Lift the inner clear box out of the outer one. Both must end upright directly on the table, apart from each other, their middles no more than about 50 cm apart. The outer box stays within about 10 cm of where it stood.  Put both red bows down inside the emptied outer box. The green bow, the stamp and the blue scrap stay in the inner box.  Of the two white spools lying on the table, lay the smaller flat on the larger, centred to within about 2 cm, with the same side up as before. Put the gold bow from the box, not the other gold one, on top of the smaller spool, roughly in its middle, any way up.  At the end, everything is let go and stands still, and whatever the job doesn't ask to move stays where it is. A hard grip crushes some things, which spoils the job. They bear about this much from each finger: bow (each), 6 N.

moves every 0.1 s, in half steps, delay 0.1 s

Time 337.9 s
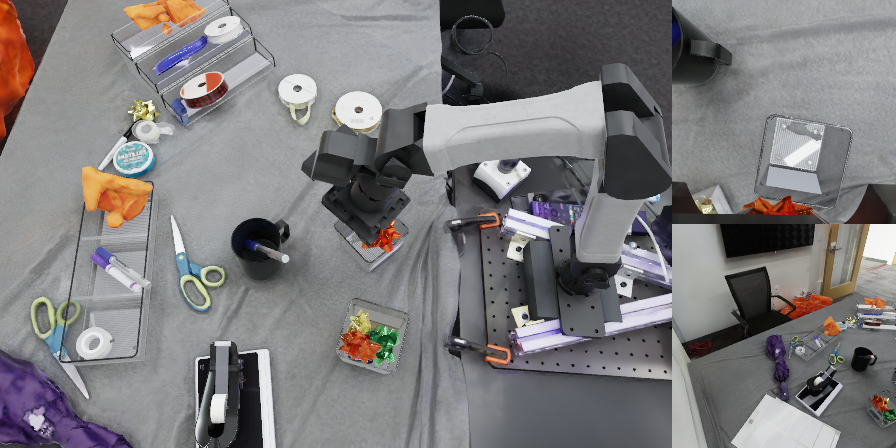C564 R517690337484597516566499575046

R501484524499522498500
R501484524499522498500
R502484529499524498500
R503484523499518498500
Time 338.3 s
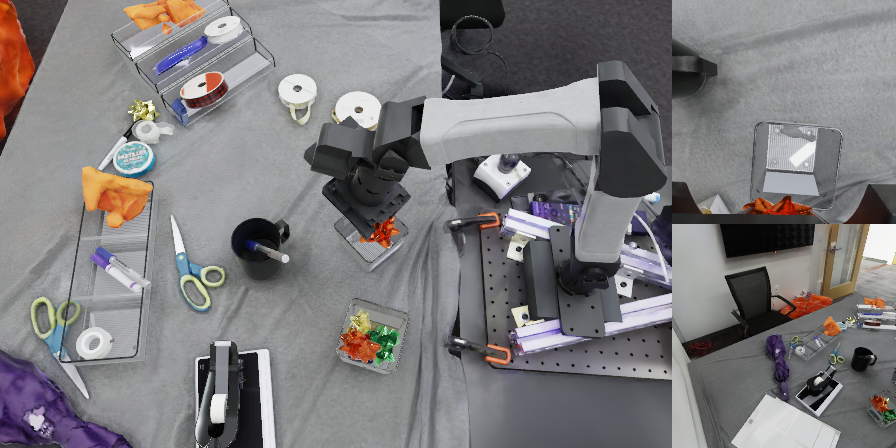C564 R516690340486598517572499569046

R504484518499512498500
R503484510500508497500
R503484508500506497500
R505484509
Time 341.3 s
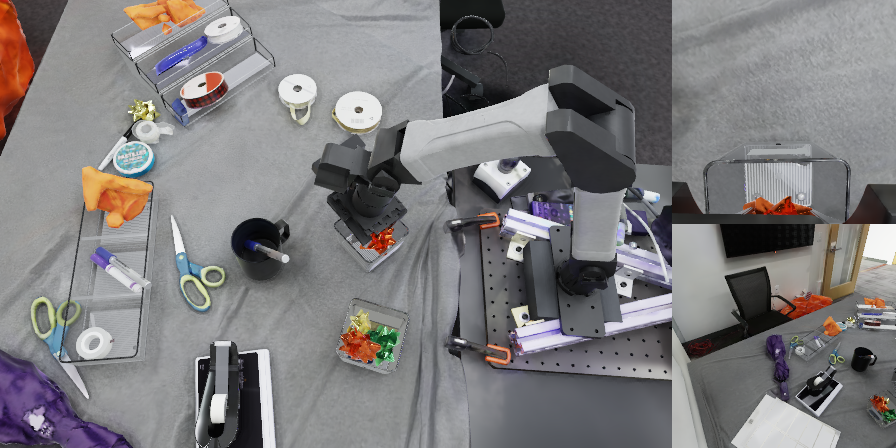C564 R518709344489598518578497563046

R499518498500494503500
R499514498500494503500
R500512497500494503500
R500512497500494503500
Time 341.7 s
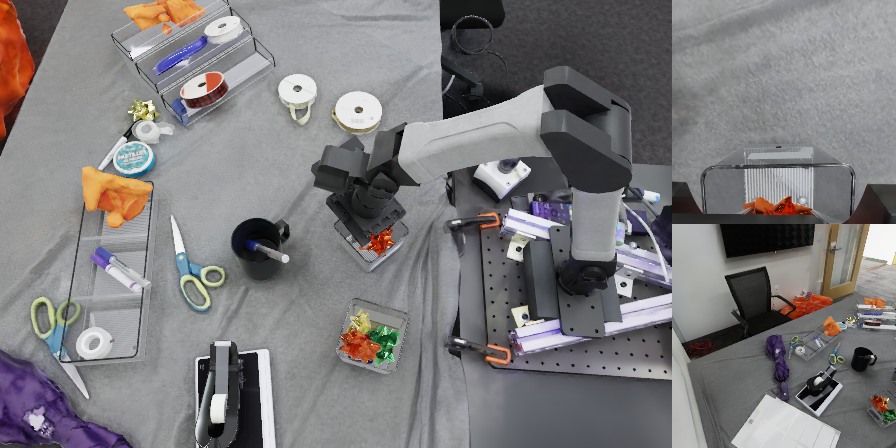C564 R517711344489598518578497563046

R500510497
R499506498
R498502497
hold
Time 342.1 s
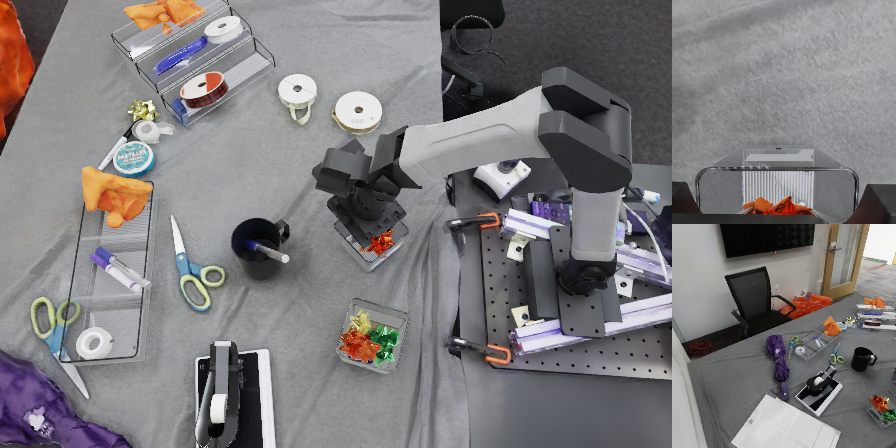C564 R518712344488598518576498565046

hold
hold
hold
R500498497500500500514
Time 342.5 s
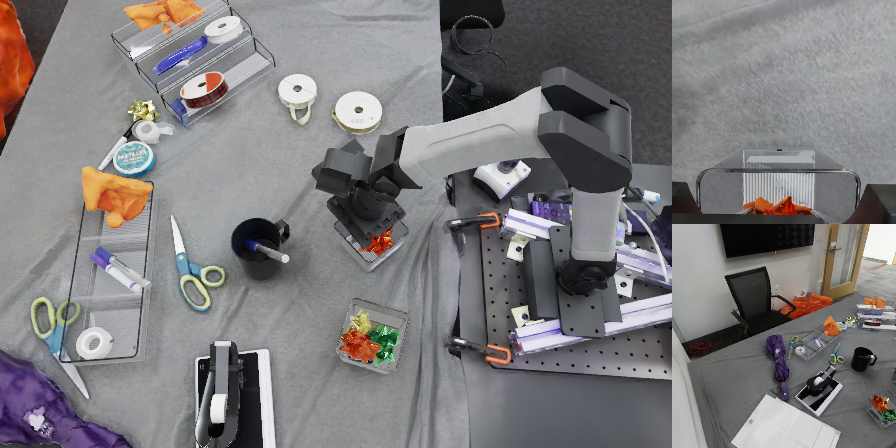C564 R518712344487597518576498565046

R500498497500500500507
hold
hold
hold
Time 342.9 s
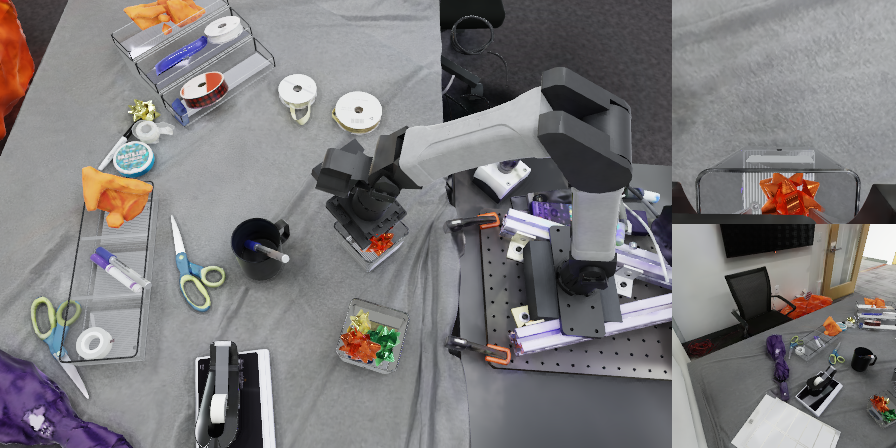C564 R518712344487597518576498565051

R500500500
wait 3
R500476500
R500450500
R500418500
R497386500
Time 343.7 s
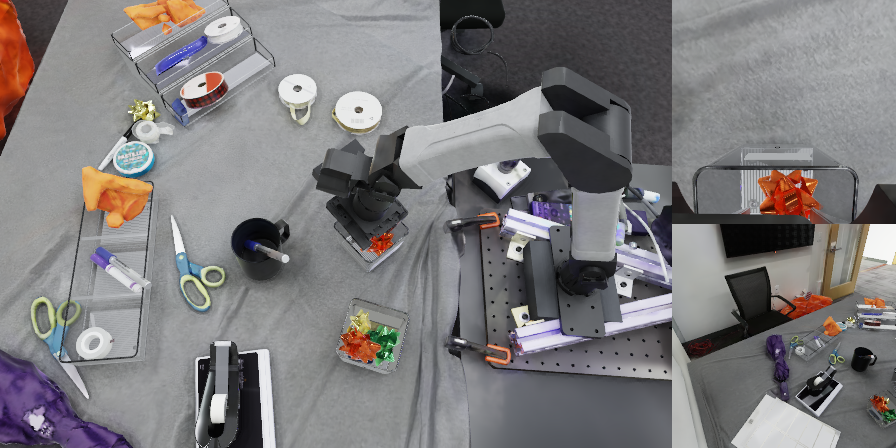C564 R518712344489598518576497565052

R491374492501496504500
R496382482501490504500
R504416473501476502500
R511446463502460499500
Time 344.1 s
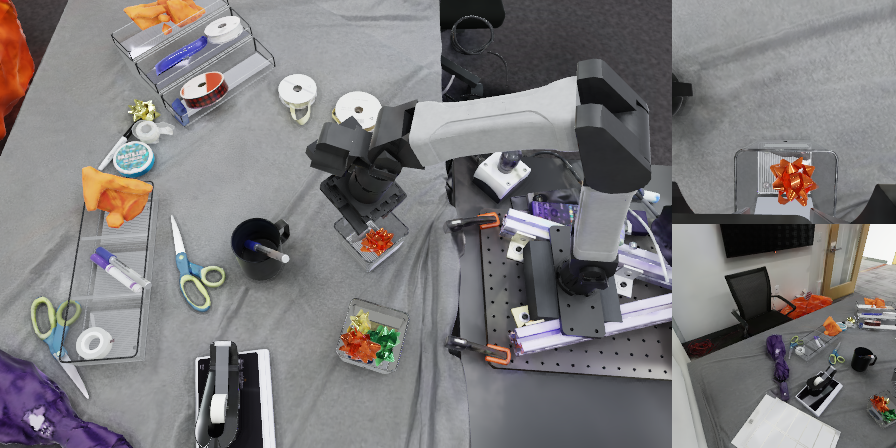C564 R515697344485597519575499566052

R509462454502450499500
R502468455502446503500
R499468454504444505500
R498472453503442508500
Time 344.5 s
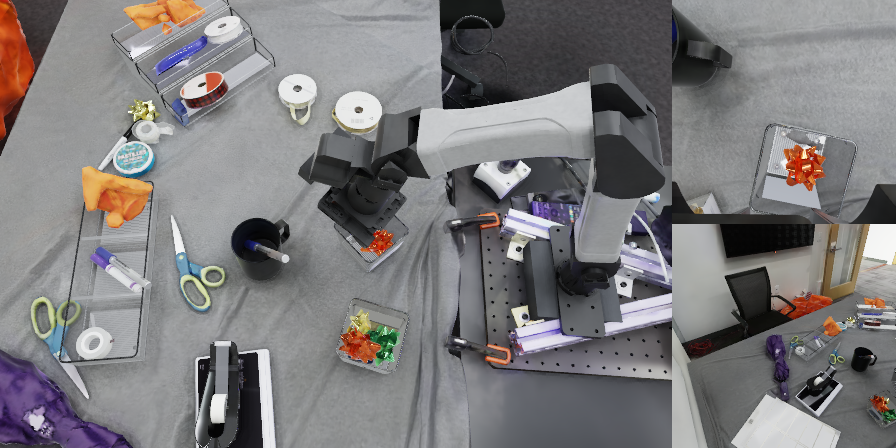C564 R516694338482597515558498581052

R497476454505442509508
R492478455505442509508
R485476456504442512505
R481476457504442515500
